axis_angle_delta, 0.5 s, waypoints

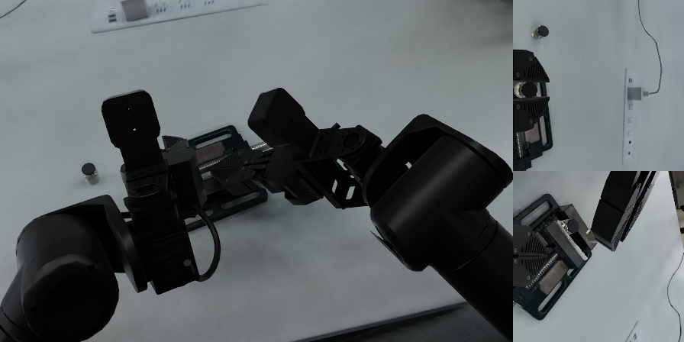R 541 -16 45, 42 61 -67, 83 -56 0, 0. L 560 63 109, 72 4 -70, 6 -100 0, 18. Camera 155 24 780, 46 -10 -88, -22 -98 0

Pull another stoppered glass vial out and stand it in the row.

right position: 0.0 0.0 0.0
left position: -0.4 6.6 -1.9; rotation: 0.38 0.30 0.88 0.3; gripper: 0.0
